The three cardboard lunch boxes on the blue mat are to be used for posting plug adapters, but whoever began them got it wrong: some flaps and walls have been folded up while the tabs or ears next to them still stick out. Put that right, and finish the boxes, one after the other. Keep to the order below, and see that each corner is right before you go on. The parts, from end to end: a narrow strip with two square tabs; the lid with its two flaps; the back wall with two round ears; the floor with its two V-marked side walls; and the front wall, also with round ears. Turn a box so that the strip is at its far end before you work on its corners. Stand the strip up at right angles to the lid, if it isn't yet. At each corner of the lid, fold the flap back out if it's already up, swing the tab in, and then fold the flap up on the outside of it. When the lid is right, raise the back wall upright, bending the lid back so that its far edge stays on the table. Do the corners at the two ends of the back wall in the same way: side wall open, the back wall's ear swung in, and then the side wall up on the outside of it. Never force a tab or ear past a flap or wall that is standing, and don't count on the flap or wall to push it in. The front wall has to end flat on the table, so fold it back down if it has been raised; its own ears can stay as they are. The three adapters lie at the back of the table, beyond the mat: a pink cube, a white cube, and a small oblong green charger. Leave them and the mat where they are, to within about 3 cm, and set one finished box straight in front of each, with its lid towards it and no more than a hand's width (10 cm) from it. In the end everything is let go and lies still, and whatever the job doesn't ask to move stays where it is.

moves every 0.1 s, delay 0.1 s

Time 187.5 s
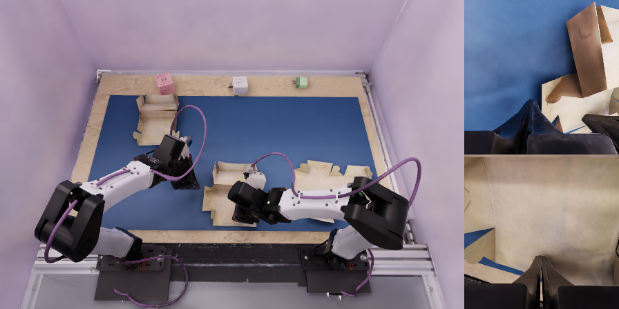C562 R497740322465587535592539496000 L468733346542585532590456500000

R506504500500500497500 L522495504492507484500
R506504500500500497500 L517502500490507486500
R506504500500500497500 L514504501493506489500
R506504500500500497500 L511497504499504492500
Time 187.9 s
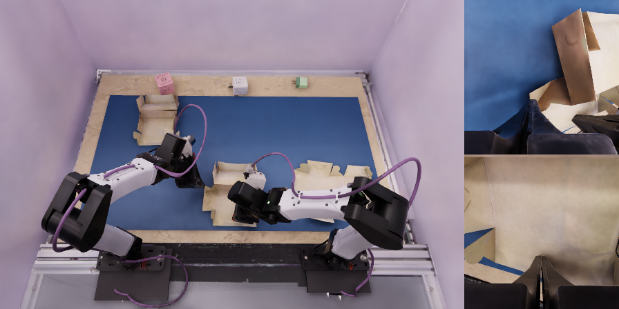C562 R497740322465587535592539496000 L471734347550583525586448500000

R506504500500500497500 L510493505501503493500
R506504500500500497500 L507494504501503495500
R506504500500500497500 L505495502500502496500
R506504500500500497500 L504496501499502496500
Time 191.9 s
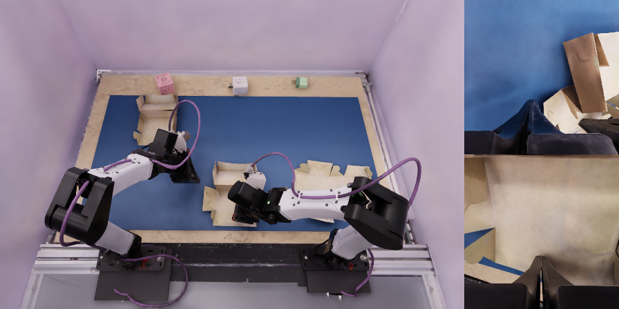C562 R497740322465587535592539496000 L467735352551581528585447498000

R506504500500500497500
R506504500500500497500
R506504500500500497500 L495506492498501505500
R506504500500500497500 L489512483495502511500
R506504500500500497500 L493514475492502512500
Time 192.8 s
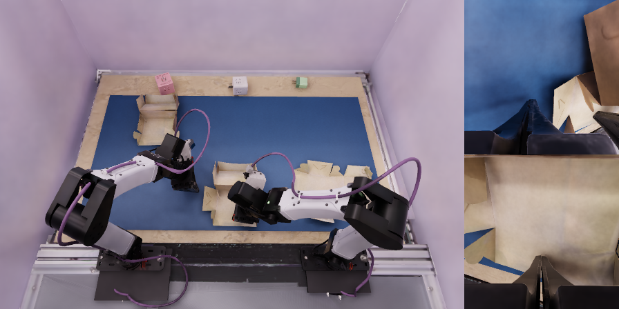C562 R497740322465587535592539496000 L467738343543588519590457497000

R506504500500500497500 L531491485494500490500
R506504500500500497500 L529488493495498487500
R506504500500500497500 L530485496496498485500
R506504500500500497500 L528485498497499486500
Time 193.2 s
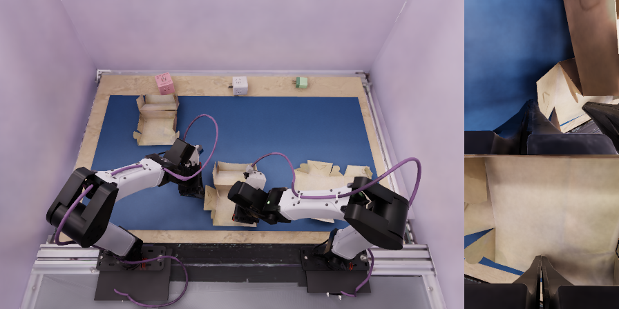C562 R497740322465587535592539496000 L474738338546588514589454497000

R506504500500500497500 L524486498498499487500
R506504500500500497500 L518489499498499490500
R506504500500500497500 L514491500499499492500
R506504500500500497500 L511493500499500494500
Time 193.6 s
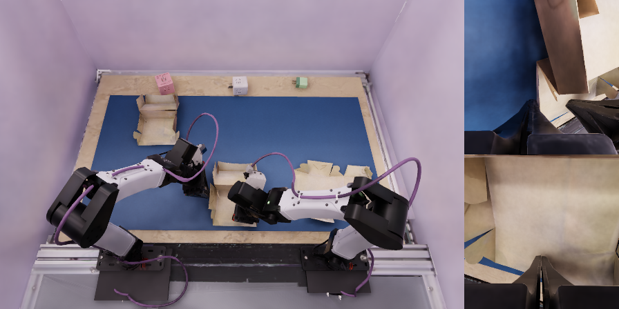C562 R497740322465587535592539496000 L478736338552584513585448497000

R506504500500500497500 L509494499499500494500
R506504500500500497500 L508494499499500495500
R506504500500500497500 L508494499499500495500
R506504500500500497500 L507495499499500496500
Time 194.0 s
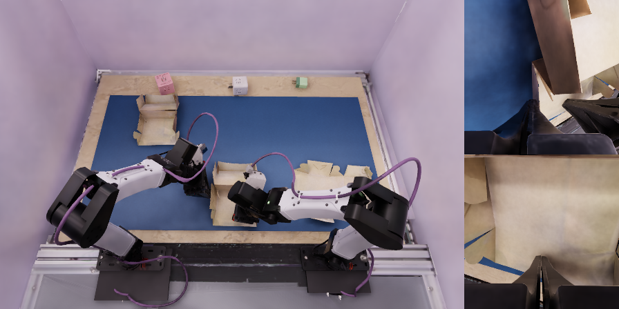C562 R497740322465587535592539496000 L479735338554583513584446498000

R506504500500500497500 L505496500499500497500
R506504500500500497500 L503498500
R506504500500500497500
R506504500500500497500
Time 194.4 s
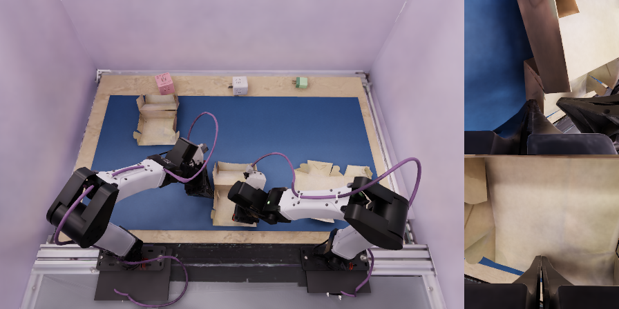C562 R497740322465587535592539496000 L480734338557582512582443498000

R506504500500500497500
R506504500500500497500
R506504500500500497500
R513497497499500493500 L490495495498500502500
R520490493497500490500 L481489490495500503500
R518472494498500491500 L480475492496500503500
R513454496498500494500 L482464495498500502500
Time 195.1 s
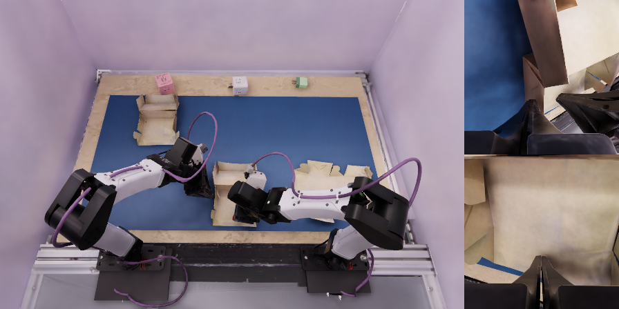C562 R499740322469588536593535495000 L479732337557582511582443500000

R502442498 L488463496498500502500
R491434500500499505500 L491467493495499502500
R491443502494491506500 L497483487493497510500
R496454502488484506500 L502496484491494517500
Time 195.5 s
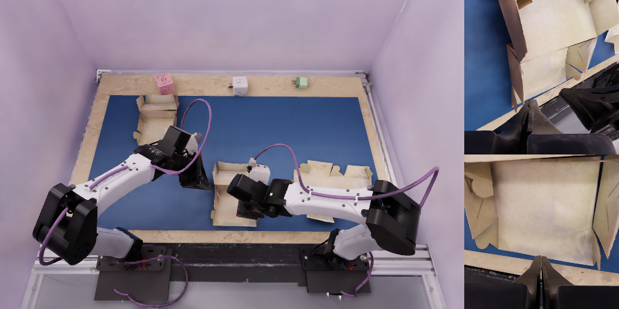C562 R502728322474590536595530494000 L478718339558580514581442499000

R504468521483486507500 L519506476493497522500
R509478535481490509500 L533513471495501525500
R507489529483492509500 L525521475496501523500
R501495517486491510500 L512525484497498520500
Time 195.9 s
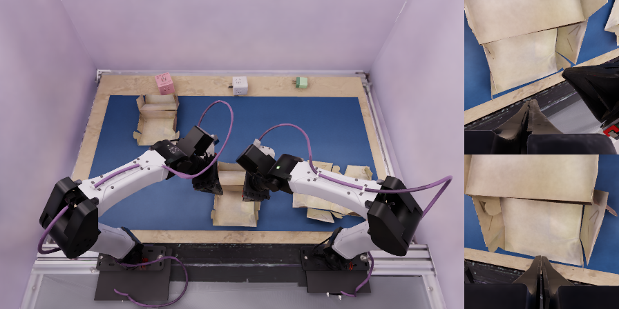C562 R507723334474593525595529491000 L490715331548587508588452496000

R490489500492490511500 L494521495499495515500
R483482495495490512500 L487515502500494512500
R482479496498493511500 L488510503500496509500
R484479498499494510500 L489508503500496508500
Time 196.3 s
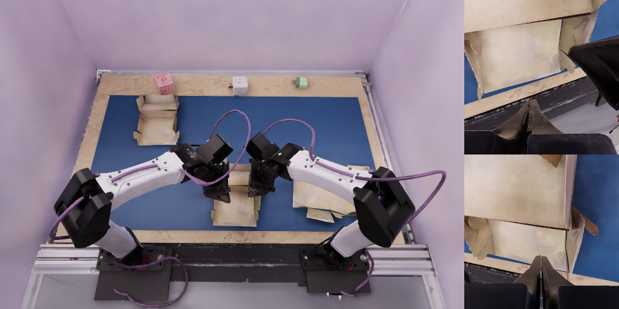C562 R510727336473595516595529491000 L493719328540591507592460497000

R485479499499495510500 L490508502500497507500
R485479500499496510500 L490509501500497507500
R486481500499497509500 L491509500499498506500
R489484500499498507500 L493507500499499504500
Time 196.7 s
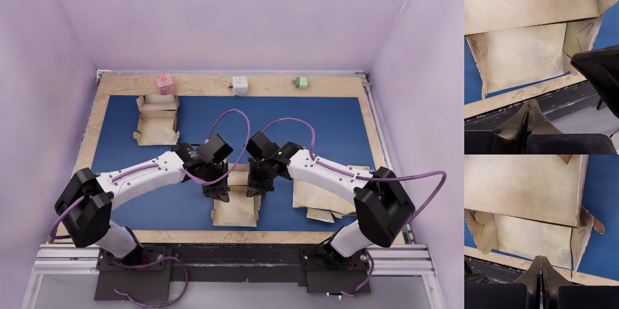C562 R508725336469594515595532494000 L491719329537593508593463499000

R494490498499498505500 L496504500
R498494498 L498501500
R500496498
R501498499
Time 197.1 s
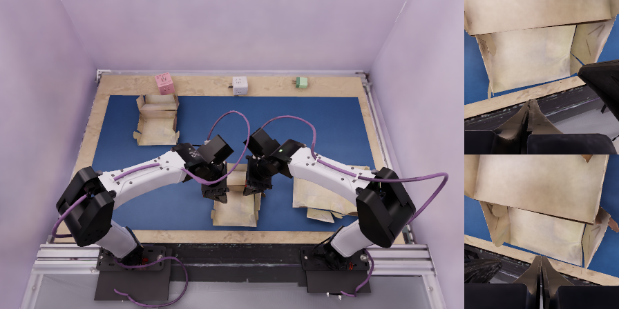C562 R506722336464592513593537496000 L490721329534594508594466500000

hold
hold
R501502500
hold
hold
hold
R501502500
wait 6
R498502503503502502500 L511503499515494497500
R497503506506503504500 L521505498529487493500
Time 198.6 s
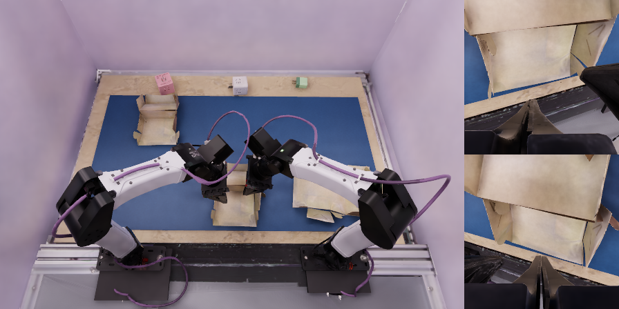C562 R506721336463592513592538496000 L490721329534594508594466500000

R498507506508504505500 L526512488527489492500
R500508505510505506500 L530511486520492490500
R500508505511506507500 L524515502512491491500
R500508506511506507500 L512526510507491494500
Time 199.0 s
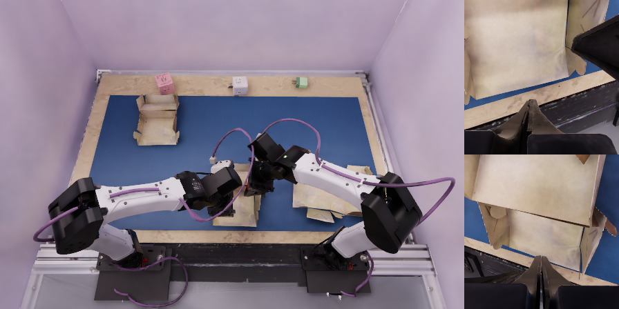C562 R507724336461590519591540496000 L496726320537589526593464492000

R499508506511506507500 L504532509504493498500
R499508505511506507500 L501531507502495499500
R499509503510505507500 L502523506502496498500
R499508501509504506500 L503517506502496497500
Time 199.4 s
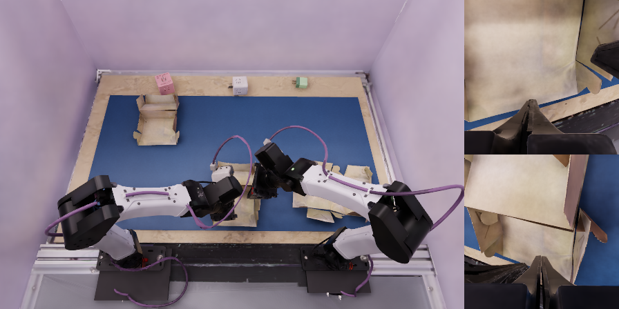C562 R509728335458587527589545495000 L496736320536589530593464495000

R498506501507503505500 L501514505502496498500
R498505501506503504500 L500513505502496499500
R497502502505502503500 L499510504501496500500
R496500502504502503500 L499507504501497500500
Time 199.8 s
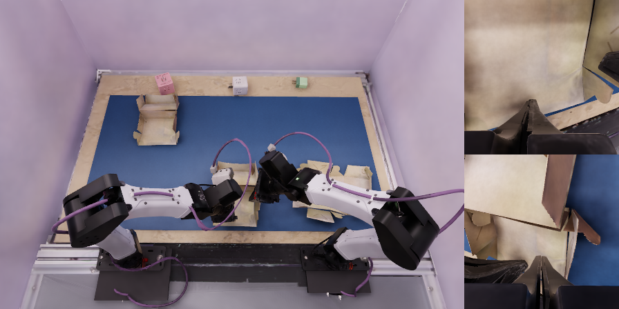C562 R511731334457584532588547495000 L497739321536588530593463495000

R495498503503501502500 L499505503501497500500
R496499502502501502500 L498505503501497500500
R496500501 L498505503501497500500
R496500501 L498505503501497500500
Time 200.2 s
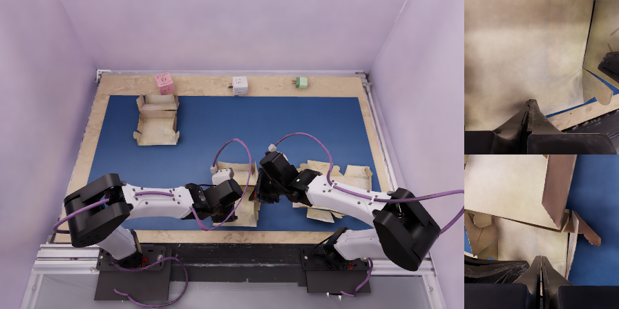C562 R510730335456583533588548495000 L497739321537588530593463496000

R497500501 L497506503
L497505502
L496505502
L496505502
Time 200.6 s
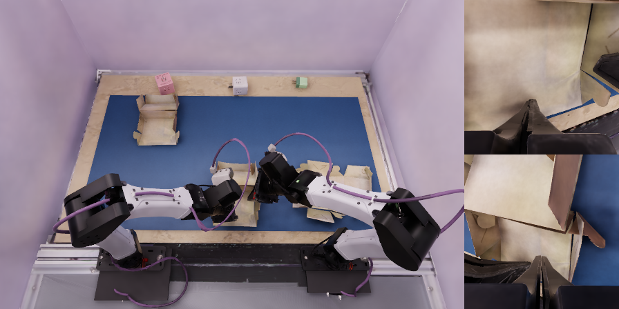C562 R510730335455582535587549495000 L498740321538587531592461497000

R511506495497497496500 L496505501
R522512489493493493500 L496505501
R533514490491492491500 L496505501
R541516491490492490500 L495505501
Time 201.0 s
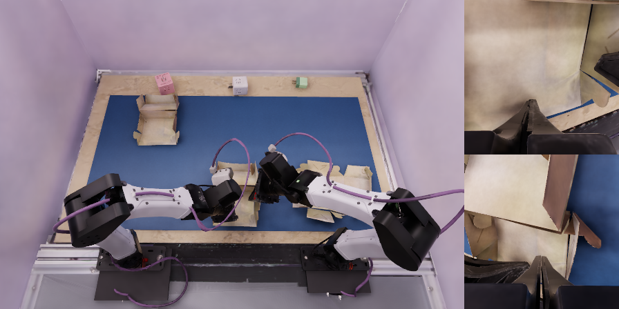C562 R510731335456583534588548496000 L498740321538587531592461497000

R540513493491492491500 L496505501
R536510493492491493500 L495505501
R534506499493494496500 L495505501
R534503505495497499500 L495505501
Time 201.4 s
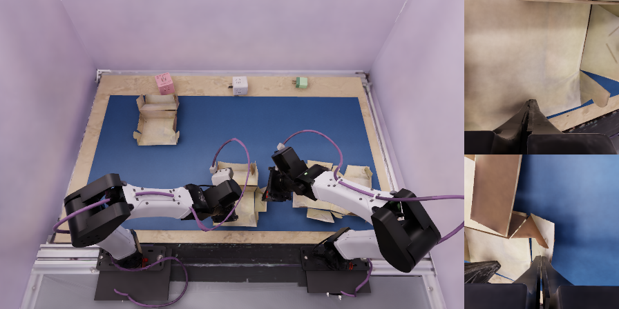C562 R523734336463589528592540496000 L498740321538587531592461497000

R523495521502500504500 L495505501
R511488533510501508500 L495505501
R495486528511501509500 L495505501
R484485523511501508500 L495505501
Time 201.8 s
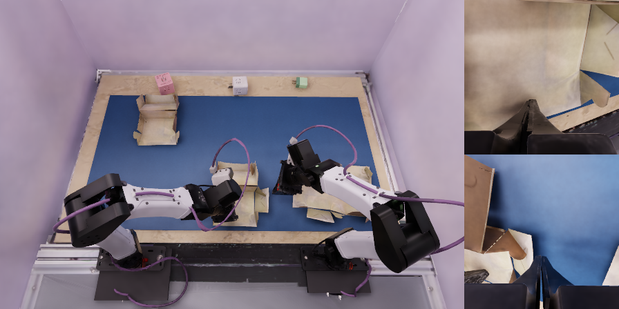C562 R530734343463587532591541492000 L498740321538587531592461497000

R479490512502497513500 L495505501
R478494506494493518500 L495505501
R484502501491493515500 L495505501
R490508498491495511500 L495505501
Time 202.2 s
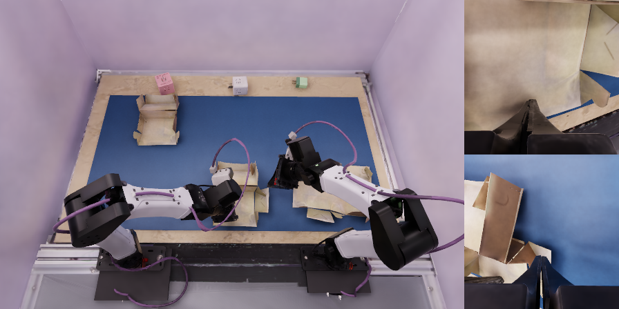C562 R526732347456582537587549496000 L498740321538587531592461497000

R491501499496495507500 L495505501
R493497501499496506500 L495505501
R495497500499497504500 L495505501
R497498500499497503500 L495505501
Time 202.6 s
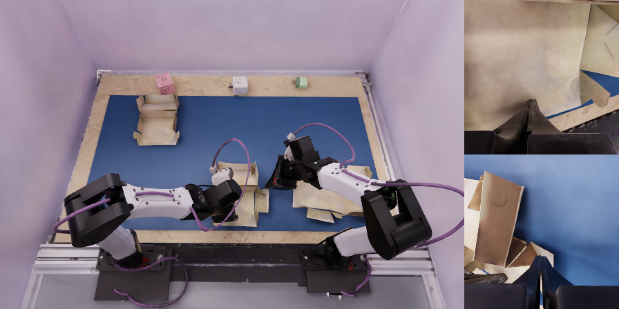C562 R524734347450581530584554494000 L498740321538587531592461497000

R498499499498498503500 L495505501
R498499499498498503500 L495505501
R498499500499498502500 L495505501
L495505501
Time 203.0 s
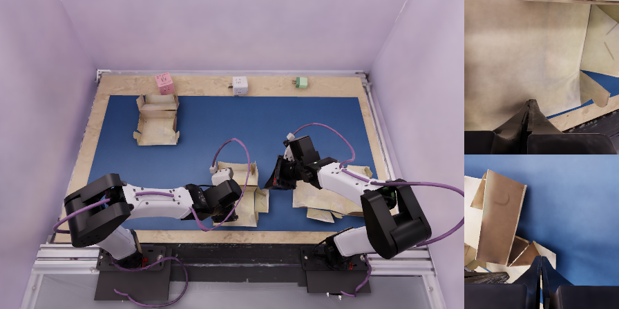C562 R524734346448581529583555494000 L498740321538587531592461497000

R499498501 L495505501
R499498502 L495505501
R500498502 L495505501
R500498502 L495505501
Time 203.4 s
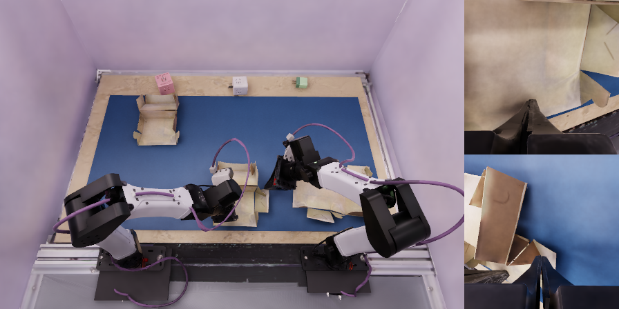C562 R524734346447580528583556495000 L498740321538587531592461497000

R500498503 L495505501
R500498502 L495505501
R500498502 L495505501
R499498502 L495505501
R499498502 L495505501
R500499502 L495505501
L495505501
L495505501
